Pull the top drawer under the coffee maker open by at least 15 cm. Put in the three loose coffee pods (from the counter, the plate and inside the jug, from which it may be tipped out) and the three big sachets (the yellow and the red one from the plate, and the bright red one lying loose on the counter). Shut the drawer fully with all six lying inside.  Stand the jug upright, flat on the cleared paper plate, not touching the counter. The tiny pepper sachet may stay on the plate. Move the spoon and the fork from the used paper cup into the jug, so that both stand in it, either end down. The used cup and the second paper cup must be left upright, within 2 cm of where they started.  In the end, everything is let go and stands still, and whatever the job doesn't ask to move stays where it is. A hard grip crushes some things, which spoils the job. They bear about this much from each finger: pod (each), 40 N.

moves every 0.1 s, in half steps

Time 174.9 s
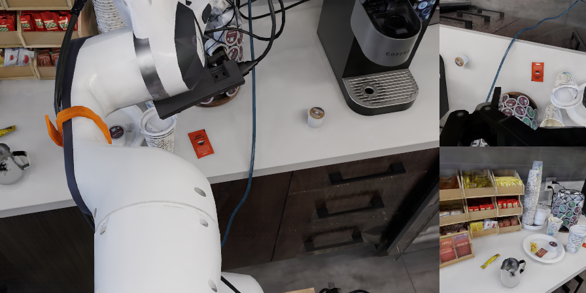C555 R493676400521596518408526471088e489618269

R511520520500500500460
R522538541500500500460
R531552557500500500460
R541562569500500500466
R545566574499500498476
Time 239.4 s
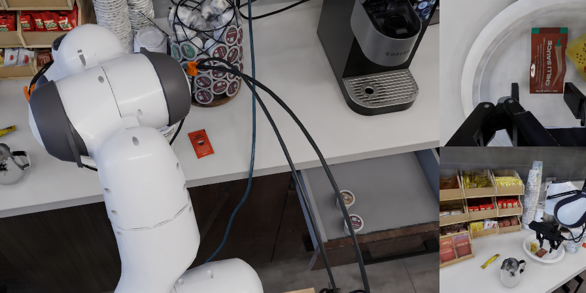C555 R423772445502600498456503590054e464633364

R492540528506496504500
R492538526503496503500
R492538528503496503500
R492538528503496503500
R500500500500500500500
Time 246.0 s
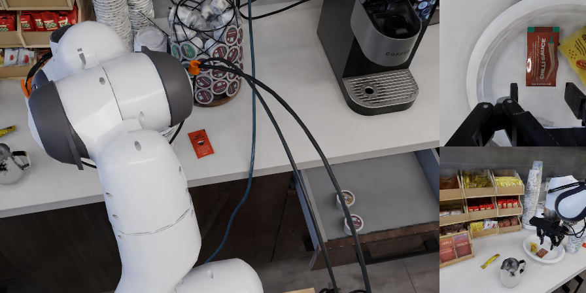C555 R423767445501600497456503590056e465630362

R496522508
R496522508
R495522510505500503500
R495522510505500503500
R497516509505500503500
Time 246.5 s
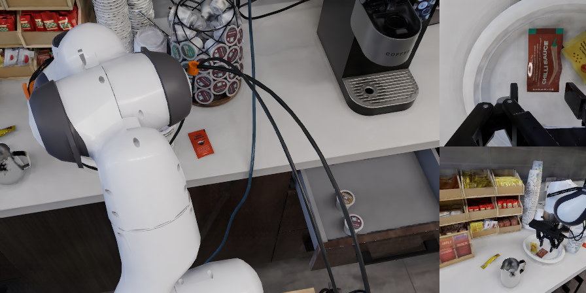C555 R423770445501600497456503590056e464632364

R497510509505500503500
R497504509505500503500
R497502509505500503500
R497500509505500503500
R500502506
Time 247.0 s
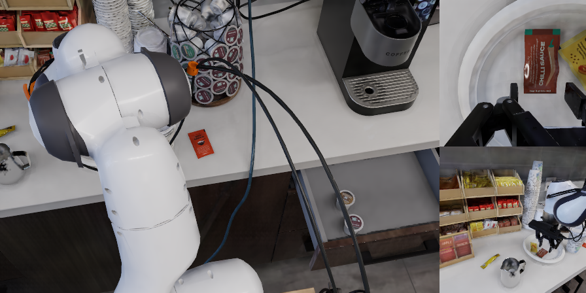C555 R422771446500600498456501590056e464633364

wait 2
R504502499
R503500497
R503500497
R501498496
R501498496
R501498496
R499498496
R499496498
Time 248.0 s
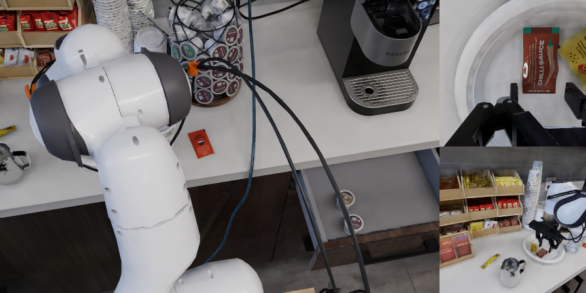C555 R423772447500600499456501590056e464633364

R499496498
R499496498
R499496498
R499496498
R499496498
R499496498
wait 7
R499506503
R497512503
R495518504
R494522506
R494528506
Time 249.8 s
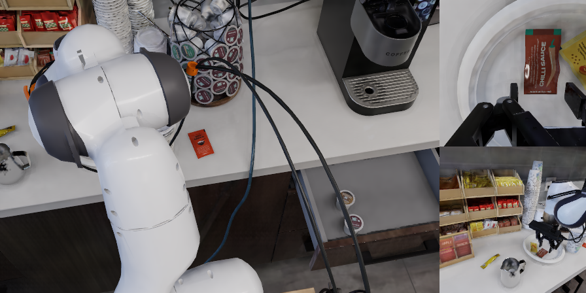C555 R423772446500600499456501590056e464633364

R494532508
R495536510
R495536510
R495536512
R494536513
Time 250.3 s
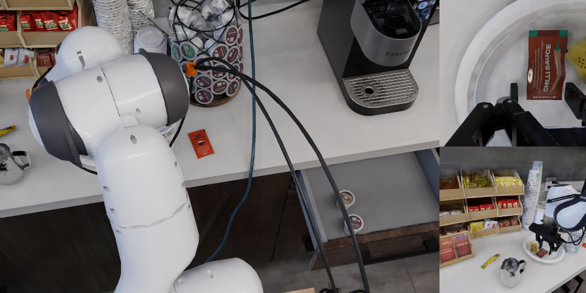C555 R423775446500600499456501590056e463634365

R494536513
R494542513
R495546510
R500500500
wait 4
R500498500
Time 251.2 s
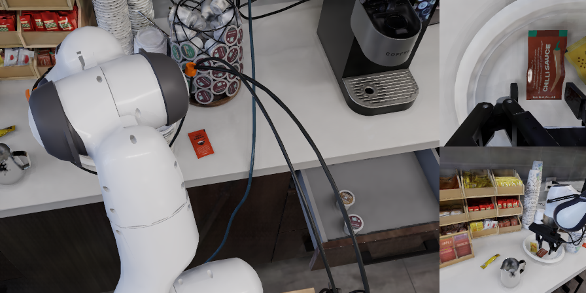C555 R423775446500600499456500590056e463634365

R500498500500500500460
R500498500500500500460
R500500500500500500460
R501502497500500500460
R501504497500500500462
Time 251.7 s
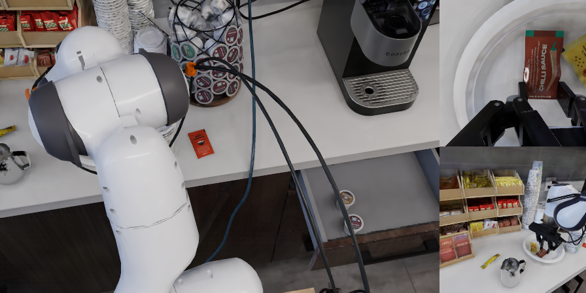C555 R423774446500600500456500590039e463634365

R501504497500500500462
R501504497500500500462
R501504497
R501504497
R501504497
R501504497
R501478497
R499454498
R500410500
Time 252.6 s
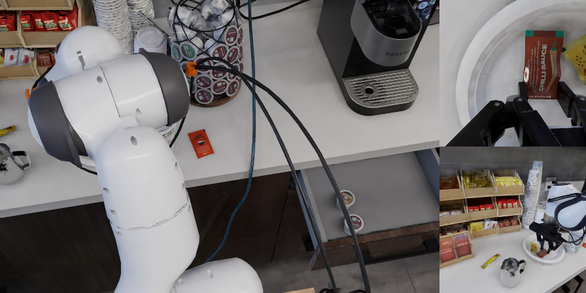C555 R423773446500600500456500590039e464632364

R499368503
R500384500
R499414496
R498456492
R498484492
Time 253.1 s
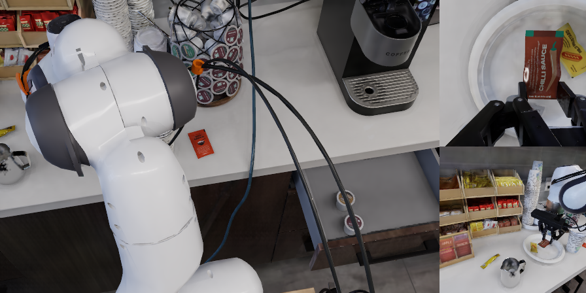C555 R423758446500600501456499590039e466626357

R496494495
R496494499
R494490502
R493490504
R496490506
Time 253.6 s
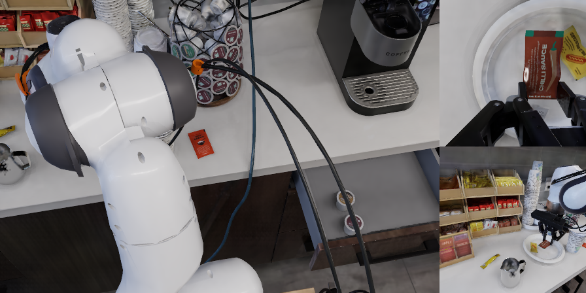C555 R423758445500600500456500590039e466626357

R496492508
R500496506
hold
hold
hold
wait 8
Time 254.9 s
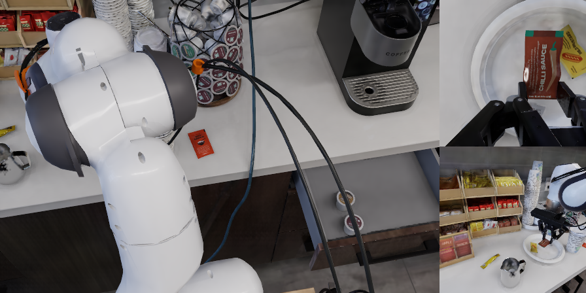C555 R423757446500600500456500590039e467625357

hold
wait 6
R522464491500496500490
R547430483500494500490
R567394468500492500490
R579368451500492500490
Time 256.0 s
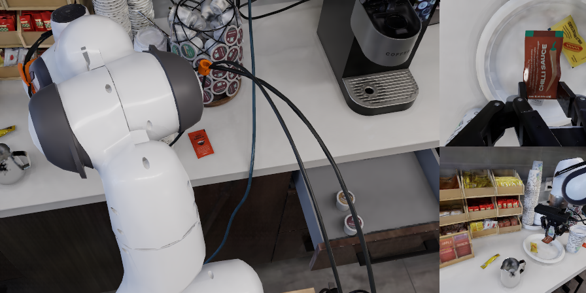C555 R428750446500600499453500588039e469622353

R586362434500490500490
R591368424500490500490
R596398425500490500490
R599426430500492500490
R597448437500494500490
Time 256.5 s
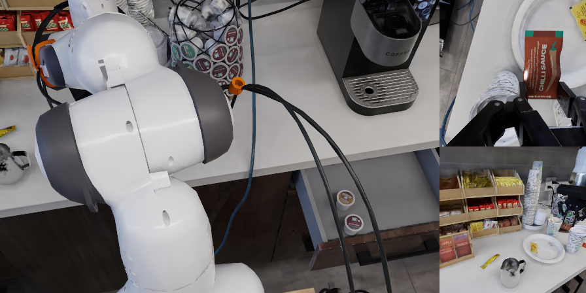C555 R443730439500600499447501585039e478612337

R600468445500494500490
R600480451
R601488455500494500490
R600494459501494502490
R602500463501494502490
